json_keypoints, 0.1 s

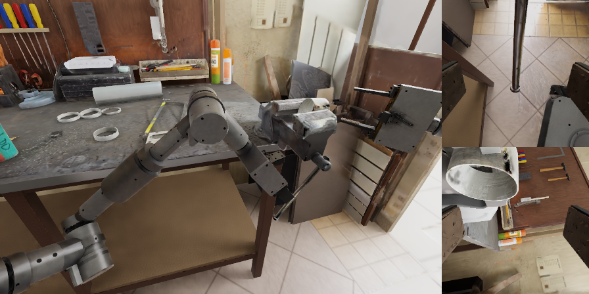R 615 -358 139, 53 84 8, 6 -13 99, 78. L 474 -147 -16, 17 -59 -79, -96 -28 0, 78. Base. Head 0 31. Camera 76 -2 342, 85 0 -53, 0 -100 0
{"right": {"points": [551.6, -459.3, 129.5, 612.1, -351.4, 90.7, 618.3, -364.5, 187.5]}, "left": {"points": [453.3, -76.5, 78.7, 426.7, -160.5, -16.3, 520.8, -133.2, -16.2]}, "base": [0.0, 0.0, 0.000], "head": [0.000, 0.549]}

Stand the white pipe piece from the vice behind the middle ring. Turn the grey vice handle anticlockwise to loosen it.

{"right": {"points": [554.2, -448.1, 131.9, 612.4, -338.6, 94.4, 616.6, -351.3, 191.2]}, "left": {"points": [453.3, -76.3, 78.7, 426.7, -160.5, -16.3, 520.8, -133.2, -16.3]}, "base": [-0.1, 0.0, 0.000]}
